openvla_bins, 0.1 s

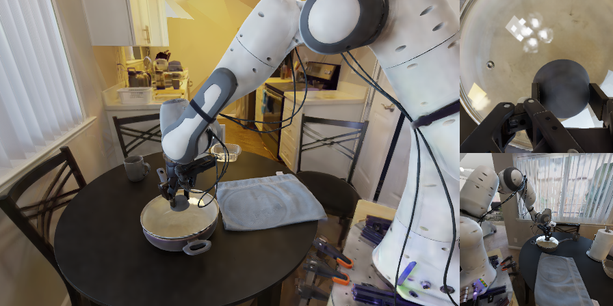R -171 163 788, -5 90 44, -66 30 -69, 54. Camera 598, 0 -91 -41

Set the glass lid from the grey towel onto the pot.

128 129 129 128 128 128 40
